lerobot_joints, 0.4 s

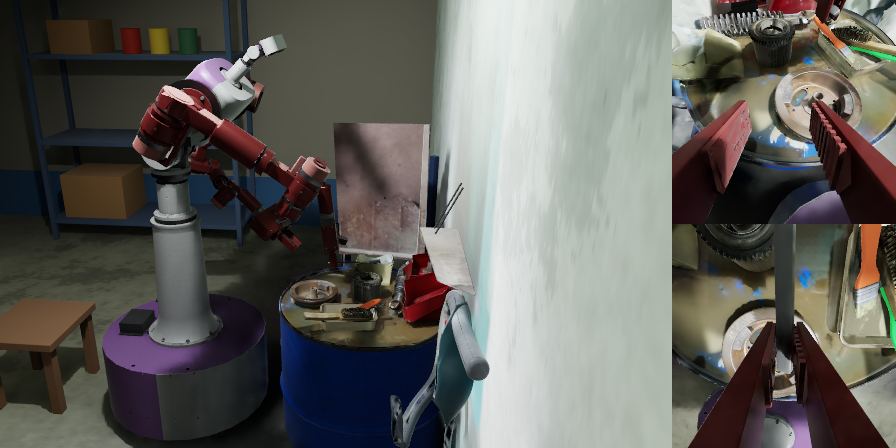R joints 13 89 -2 -89 -130 -86 -97, 385 -19 144, 12 2 -99, 13 -99 -1, 9. L joints 68 80 -24 -109 60 60 -62, 239 87 156, 74 -21 -63, -27 -96 0, 38. Camera 572 -1778 923, -10 93 -34, 99 10 0
{"right_j1.pos": 12.6, "right_j2.pos": 89.1, "right_j3.pos": -2.1, "right_j4.pos": -89.4, "right_j5.pos": -130.3, "right_j6.pos": -86.2, "right_j7.pos": -97.2, "right_grip.pos": 10, "left_j1.pos": 67.9, "left_j2.pos": 79.9, "left_j3.pos": -24.1, "left_j4.pos": -108.7, "left_j5.pos": 60.5, "left_j6.pos": 59.6, "left_j7.pos": -61.9, "left_grip.pos": 42}

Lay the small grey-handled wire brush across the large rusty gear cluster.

{"right_j1.pos": 12.1, "right_j2.pos": 91.1, "right_j3.pos": -2.6, "right_j4.pos": -85.6, "right_j5.pos": -130.9, "right_j6.pos": -84.8, "right_j7.pos": -99.0, "right_grip.pos": 0, "left_j1.pos": 67.9, "left_j2.pos": 79.9, "left_j3.pos": -24.1, "left_j4.pos": -108.7, "left_j5.pos": 60.5, "left_j6.pos": 59.6, "left_j7.pos": -61.9, "left_grip.pos": 42}
